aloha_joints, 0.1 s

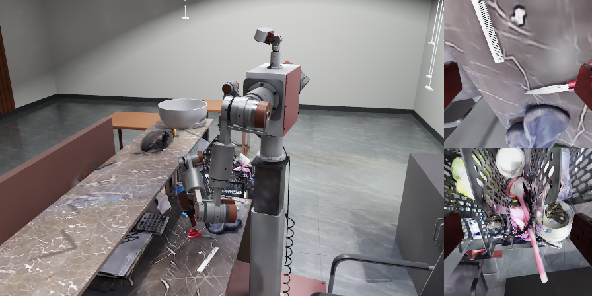R joints 125 -73 -83 -103 15 139 -4, 394 -430 295, 2 -1 -100, 0 -100 1, 84. L joints -93 -78 145 -113 -25 113 -135, 242 266 114, -29 1 -96, 91 -30 -28, 84. Camera -429 1654 1043, 36 -87 -34, -93 -38 0
[-1.629, -1.359, 2.532, -1.964, -0.433, 1.973, -2.355, 1.00, 2.188, -1.269, -1.452, -1.805, 0.266, 2.427, -0.070, 1.00]

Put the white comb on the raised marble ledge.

[-1.485, -1.308, 2.487, -1.957, -0.295, 1.956, -2.480, 1.00, 2.182, -1.268, -1.451, -1.811, 0.268, 2.427, -0.070, 1.00]
